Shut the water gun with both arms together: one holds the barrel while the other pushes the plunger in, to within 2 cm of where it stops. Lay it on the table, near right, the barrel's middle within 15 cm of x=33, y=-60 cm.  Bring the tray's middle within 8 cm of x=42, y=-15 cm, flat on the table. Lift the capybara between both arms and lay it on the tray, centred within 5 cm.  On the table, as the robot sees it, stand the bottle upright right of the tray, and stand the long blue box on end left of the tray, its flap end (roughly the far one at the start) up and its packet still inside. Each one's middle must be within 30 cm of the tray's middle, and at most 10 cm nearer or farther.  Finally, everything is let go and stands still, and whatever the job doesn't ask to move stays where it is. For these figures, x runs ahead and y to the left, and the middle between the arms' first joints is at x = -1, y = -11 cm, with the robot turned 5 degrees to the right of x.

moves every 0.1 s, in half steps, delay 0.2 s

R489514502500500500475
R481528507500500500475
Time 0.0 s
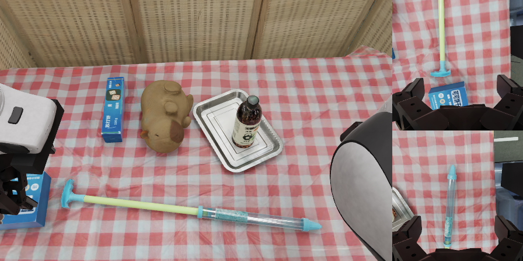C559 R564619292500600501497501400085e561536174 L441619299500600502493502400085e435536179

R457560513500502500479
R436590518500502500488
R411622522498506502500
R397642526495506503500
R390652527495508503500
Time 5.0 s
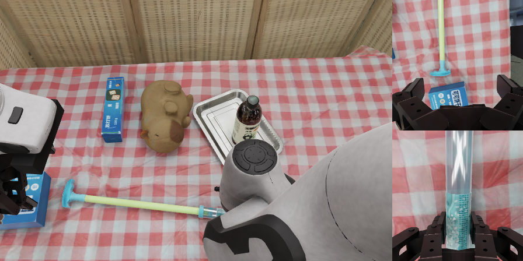C559 R528692304500600500490500401025e556536245 L441619299500600502493502400085e435536179

R632452483500492498490 L572530493500498500460
R658456477500490498490 L605550490500494500460
R669466470500490498490 L634580487498492500460
R673474469500490498490 L646602485498490500460
R671484471498490498490 L642622484496490499470
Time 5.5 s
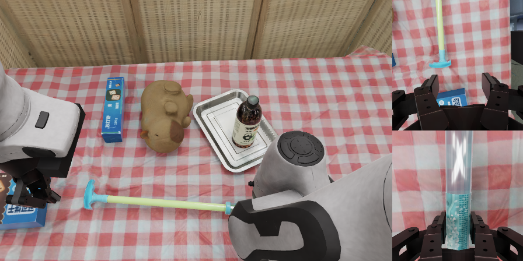C559 R551687304499600500495500400025e561534240 L453623298500600502494502400042e436535181

R667490472498490498490 L636632485496488499481
R662494475498490500490 L624644487496488497491
R660498475498490500490 L615652488496486497500
R643500480498492502490 L593650491494488497500
R626502488498494502490 L574644492494490499500
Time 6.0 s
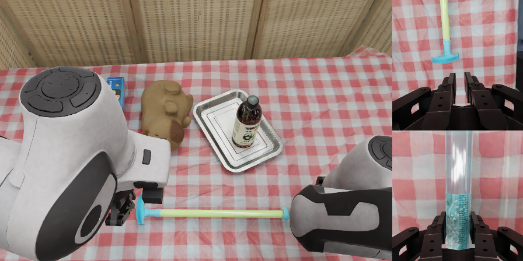C559 R584686301501600500501500400025e569532235 L477645296499600503499503400012e439531194

R590506494 L550616494494492497500
R563510500 L531590497496492497500
R530512501 L514556498498494498500
R512510502 L506530501
R502508500 L504514501
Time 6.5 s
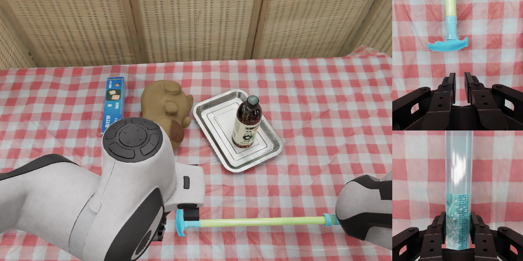C559 R603685299501600501504501400025e574533235 L487665294500600499503499400012e445528213

R500506500 L502506502
R500506500 L502504502
R500506500 L500504500
R500504500 L498504500
L498504500
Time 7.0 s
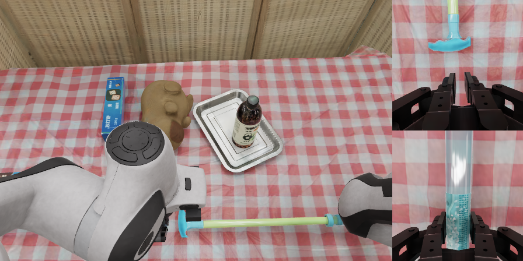C559 R603686299501600500504500400025e575533236 L487666295501600500504500400012e445528216

L496504499
L496504499
hold
hold
hold
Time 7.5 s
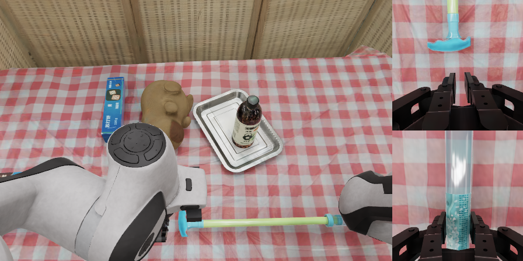C559 R603686299500600499504499400025e575533237 L487667295500600500504500400012e446528217

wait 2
L498516502
L495534503
L493574505498502502500
L491610507
L527614508496502497500
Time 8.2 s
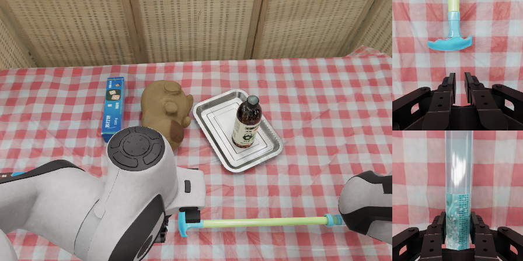C559 R603686299500600499504499400025e575533237 L486670295500600502503502400012e447529222

L565606508495502491500
L612572508494500487500
L642540513494500485500
L660518515496500485500
L668508515498500486500
